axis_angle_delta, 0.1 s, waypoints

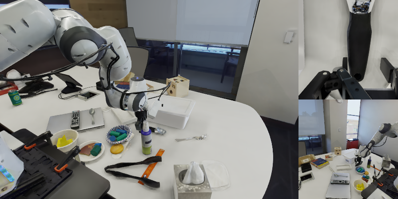R 624 -135 22, 14 5 -99, -96 -23 -15, 56. Camera -55 -620 655, 75 47 -47, 52 -85 -3

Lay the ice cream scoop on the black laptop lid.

position: 0.9 -0.1 -0.6; rotation: -0.28 -0.94 0.20 1.8; gripper: 5.6
